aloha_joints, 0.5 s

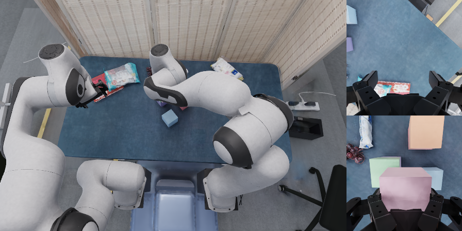R joints 14 7 22 -124 -4 130 46, 447 71 215, 0 -1 -100, -79 -61 0, 64. L joints -3 -44 18 -147 13 104 105, 311 360 365, 1 0 -100, -61 79 0, 85. Camera -39 12 1123, 36 0 -93, 3 -100 0
[-0.047, -0.776, 0.307, -2.573, 0.221, 1.821, 1.828, 1.00, 0.250, 0.123, 0.376, -2.166, -0.066, 2.276, 0.797, 0.75]

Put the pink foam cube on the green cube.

[-0.047, -0.776, 0.307, -2.573, 0.221, 1.821, 1.828, 1.00, 0.254, 0.228, 0.367, -2.032, -0.110, 2.236, 0.812, 0.28]
